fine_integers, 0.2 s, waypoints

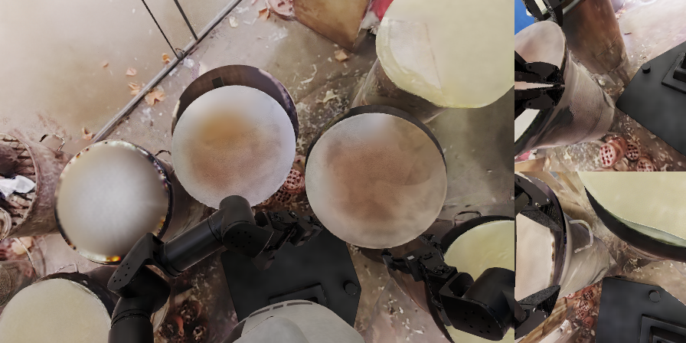R 90 -375 10, 26 -4 -96, -10 99 -7, 92. L 206 -162 17, -15 -51 -85, 82 43 -39, 0. Camera 281 -101 967, 14 7 -99, -29 -95 -11
9030,-37477,991,-1536,28718,-796,9240,20646,-16176,1710,14060,25481,-8068,0

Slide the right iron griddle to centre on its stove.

12462,-37862,1876,-1596,28013,-861,9240,22408,-17504,2817,13637,25159,-8189,0
